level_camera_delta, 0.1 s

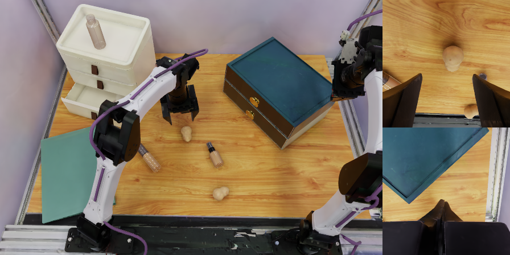R 408 693 511, 4 88 48, 100 0 -8, 0. L -37 872 550, 3 99 15, 98 -5 17, 69. Camera 960, 0 86 51, 100 0 0

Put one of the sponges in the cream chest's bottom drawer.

R500500500500500500500 L506502489487497503501
